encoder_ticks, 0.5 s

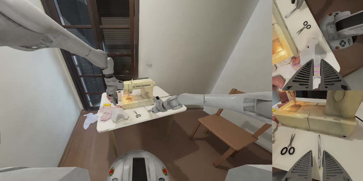R joints 4 -62 -97 -109 94 -27 -23, 480 -125 42, 58 32 -75, 48 -88 -1, 35. L joints -60 23 153 -82 -59 9 -60, 416 194 185, -1 -7 -100, -98 19 -1, 23. Base. Camera -125 24 592, 89 -1 -46, -1 -100 0
2097,1344,939,803,3115,1736,1783,35,1362,2312,3783,1119,1375,2155,1360,23,0,0,2048

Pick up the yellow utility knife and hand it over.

2118,1248,941,695,3126,1718,1768,51,1362,2312,3783,1119,1375,2155,1360,24,0,0,2048
